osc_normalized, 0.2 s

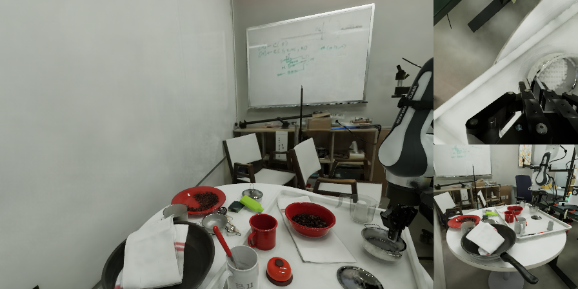R 328 -207 58, 5 9 -99, 61 79 10, 8. Camera 456 480 497, 56 -79 -24, -83 -56 -7

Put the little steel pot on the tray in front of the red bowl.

[0.002, 0.001, -0.037, 0.000, 0.000, 0.000, 1.00]
